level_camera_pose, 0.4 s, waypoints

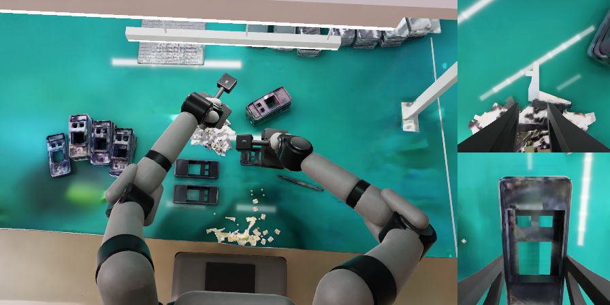R 115 1115 347, -20 98 2, 6 -1 100, 54. L -23 1127 489, 22 91 34, 82 1 -57, 26. Camera 1169, 1 95 31, 100 -1 0
R529779337480598502506499600054 L494782372522591534582501443026

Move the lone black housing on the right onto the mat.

R523780333480598501505500600047 L496783375524591535583500444027
